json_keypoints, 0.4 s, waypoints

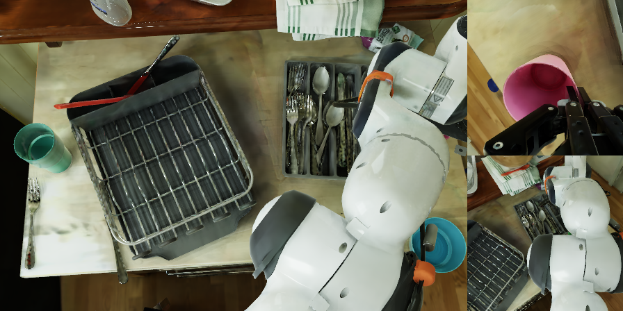R 645 -384 78, -4 -13 -99, 27 95 -14, 4. Camera 188 -22 1022, 30 5 -95, 17 -99 0
{"arm": {"points": [649.7, -368.6, 197.0, 641.9, -395.6, 79.7, 648.4, -373.1, 76.5]}}

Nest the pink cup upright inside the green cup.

{"arm": {"points": [649.3, -367.8, 249.5, 641.7, -393.2, 132.0, 647.2, -374.1, 129.3]}}
